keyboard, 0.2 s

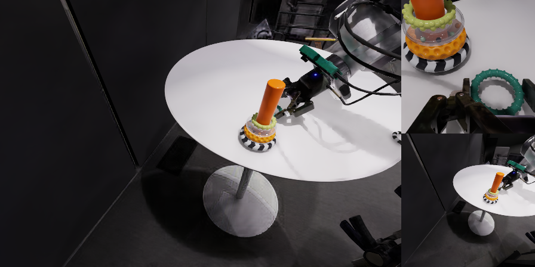R 235 400 489, -80 57 -19, -24 -2 97, 65. Camera 431, 0 73 69, 100 0 0

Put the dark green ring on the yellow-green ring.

> a2 r49 s2 x40
